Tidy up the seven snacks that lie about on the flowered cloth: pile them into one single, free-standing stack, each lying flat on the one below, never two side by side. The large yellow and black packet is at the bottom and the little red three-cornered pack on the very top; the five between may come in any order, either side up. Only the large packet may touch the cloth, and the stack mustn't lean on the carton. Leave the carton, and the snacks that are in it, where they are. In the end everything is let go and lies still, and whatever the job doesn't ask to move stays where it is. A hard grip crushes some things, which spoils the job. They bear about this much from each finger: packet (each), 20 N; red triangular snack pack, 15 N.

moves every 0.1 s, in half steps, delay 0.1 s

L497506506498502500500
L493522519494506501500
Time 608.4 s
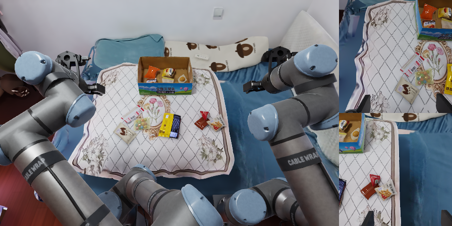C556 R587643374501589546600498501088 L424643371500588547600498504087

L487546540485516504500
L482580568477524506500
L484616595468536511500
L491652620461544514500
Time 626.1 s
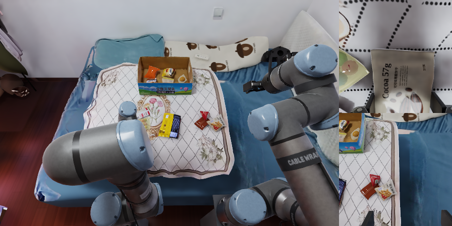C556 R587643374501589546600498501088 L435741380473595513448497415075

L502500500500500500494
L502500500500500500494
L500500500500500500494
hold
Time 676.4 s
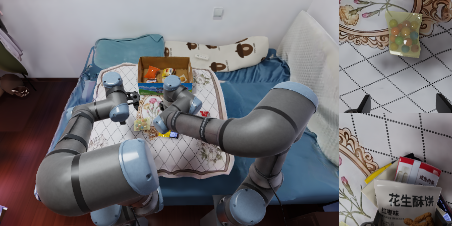C556 R501730397496600504577505436066 L438715391492599509519510402087

hold
hold
hold
R502506500
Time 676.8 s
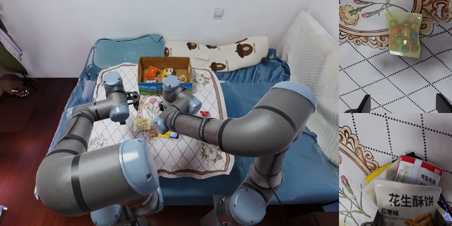C556 R501731397496600504577505437066 L438715391492599509519510402087

R502512500
R502516500
R502518498
R504518499
R504514499
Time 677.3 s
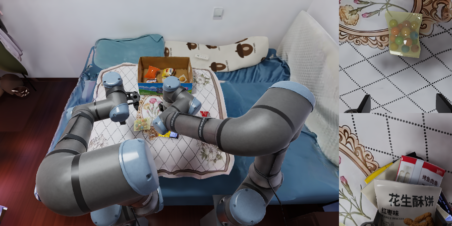C556 R500733397496600504577505437066 L438715391492599509519510402087

R504510499500502500522
R502506498500502500522
R502498498500502500522
R502492498498502500522
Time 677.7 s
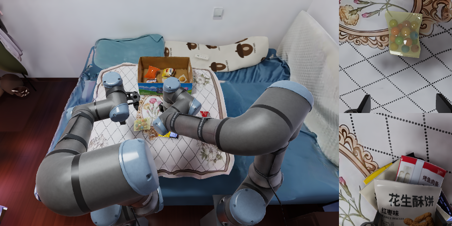C556 R500733397496600504577506436073 L438715391492599509519510402087

R505470497498500500508
R505450497
R507420495
R512398492
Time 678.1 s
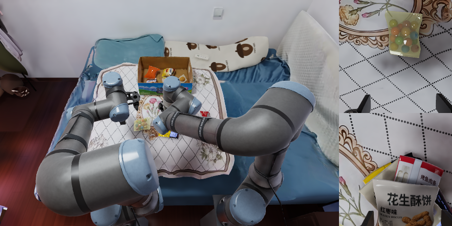C556 R501731397497600503577505436088 L438715391492599509519510402087

R522386481
R531380473
R528408477
R522436481
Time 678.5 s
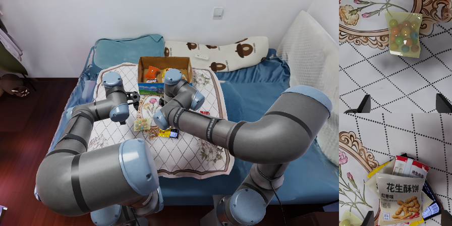C556 R503719395497600503577505436088 L438715391492599509519510402087

R514462490
R507480495
R505488497
R502494498
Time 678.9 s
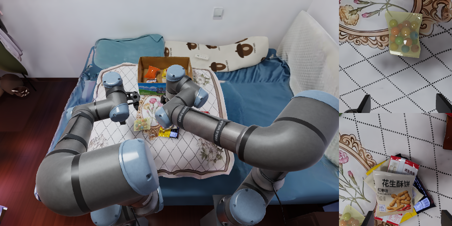C556 R505713393496600503577505436088 L438715391492599509519510402087

hold
hold
hold
hold
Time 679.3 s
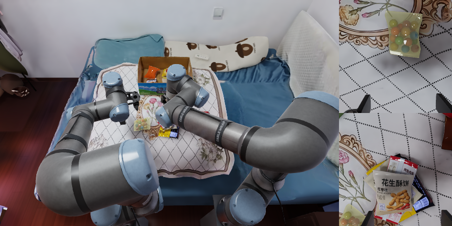C556 R505712393496600503577505436088 L438715391492599509519510402087

hold
hold
hold
hold
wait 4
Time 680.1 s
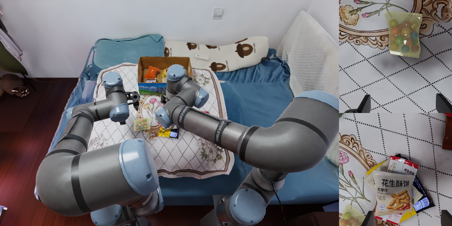C556 R505713393496600503577505436088 L438715391492599509519510402087

hold
R527508509500502500500
R593532528499506504500
R679562543499510508500
R754586544498514512500
R719574534498512510500
R728574517498512512500
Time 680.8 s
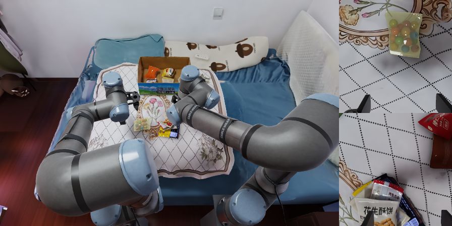C556 R523719397494600502574506433088 L438715391492599509519510402087

R688560504500510510500
R636542499501506508500
R588528497501504504500
R547514498
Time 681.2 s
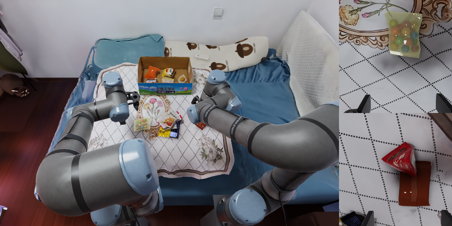C556 R547727399490599503571509430088 L438715391492599509519510402087

R522506500
R510502500
R504500501
hold
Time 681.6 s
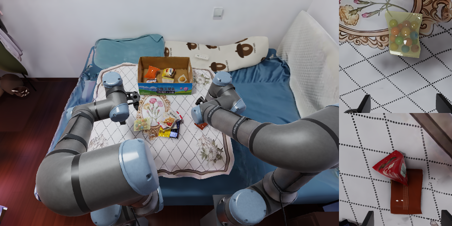C556 R550728399489599503571509430088 L438715391492599509519510402087

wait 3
R497522504
R493574505502500502500
R491624505
R492636501501498504500
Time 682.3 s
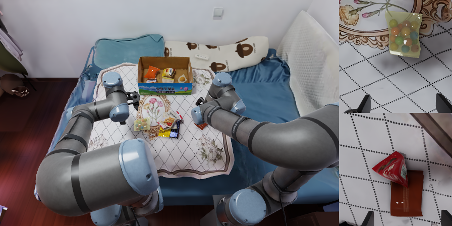C556 R550731399489599503571510430088 L438715391492599509519510402087

R494610499
R496574497
R498542498
R500522498
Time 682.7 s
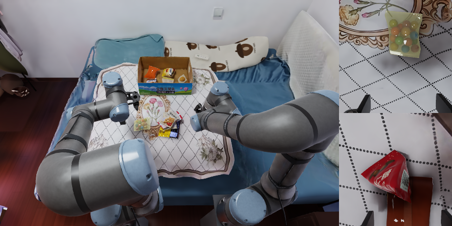C556 R549744399488599504571512430088 L438715391492599509519510402087

R500510498
hold
R500494500
R500492500
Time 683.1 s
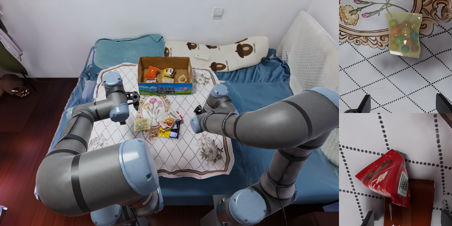C556 R549747399487599504571512431088 L438715391492599509519510402087

R500492500
R500492502
R497492504
R497494504
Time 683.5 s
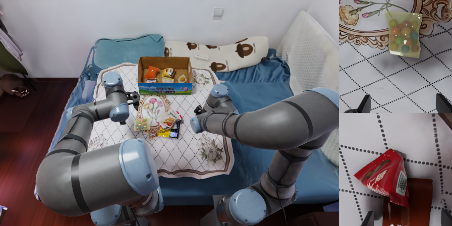C556 R549747399487599503571511431088 L438715391492599509519510402087

R500496502
R500500502
hold
hold
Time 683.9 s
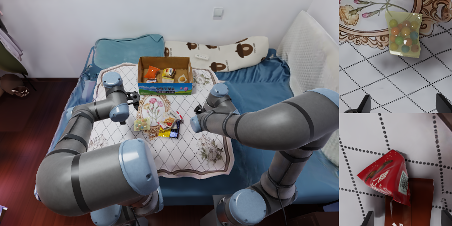C556 R549746399487599504571512430088 L438715391492599509519510402087

R500504500500500500477
R500506500500500500477
R500506498500500500477
R500506498
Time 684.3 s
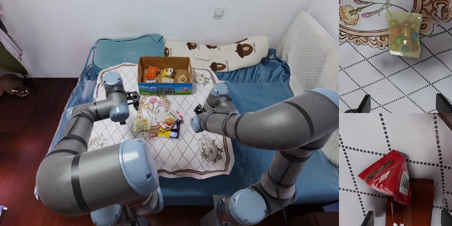C556 R549746400487599504571512430081 L438715391492599509519510402087

R500506498500500500492
R501506496
R500504498
R500500500
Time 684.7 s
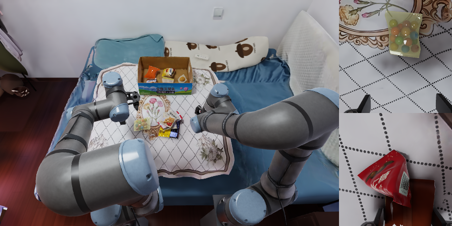C556 R549746400487599504571512431065 L438715391492599509519510402087

hold
R500498500
R500496498
R500494498
R500492500
R500490500
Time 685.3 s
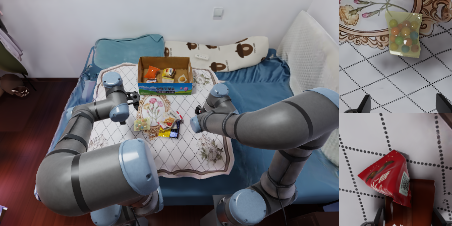C556 R549746400487599504571512431065 L438715391492599509519510402087

R500488502
R499488504
R499492504
R500496500
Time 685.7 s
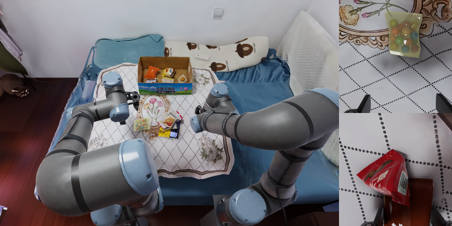C556 R549746399487599504571511430065 L438715391492599509519510402087

R500500500
hold
hold
hold
hold
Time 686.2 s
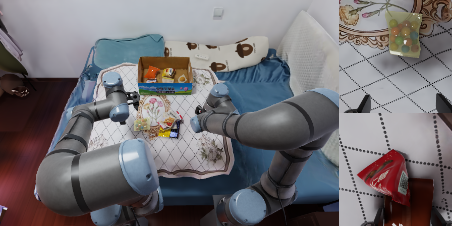C556 R549746399487599504571512430065 L438715391492599509519510402087

hold
R500498500500500500492
R500498500500500500492
R500498500500500500492
hold
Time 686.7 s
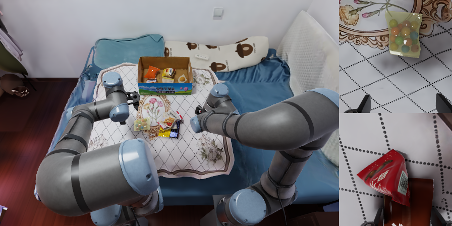C556 R549746399487599504571512430062 L438715391492599509519510402087

hold
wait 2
R506498491
R512496480
R512498480
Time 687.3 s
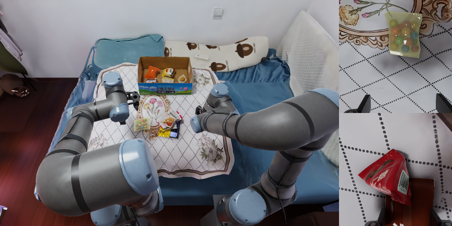C556 R549746399487599504571512430058 L438715391492599509519510402087

R517498474
R519500471
R522500465
R523500461
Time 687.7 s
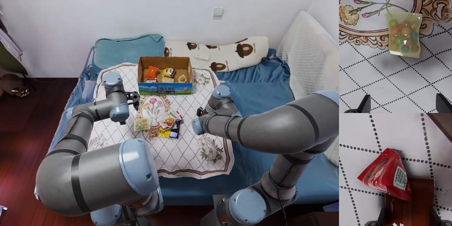C556 R551746396487599504571512430058 L438715391492599509519510402087

R518488469
R510476479
R494452489501486494500
R479430494502470488500
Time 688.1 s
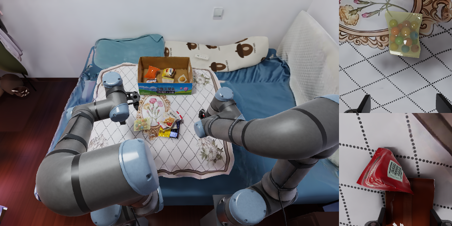C556 R553744392487599504571512431058 L438715391492599509519510402087

R449402501503456484500
R424378507505446481500
R401366511505450483500
R384360512505458485500
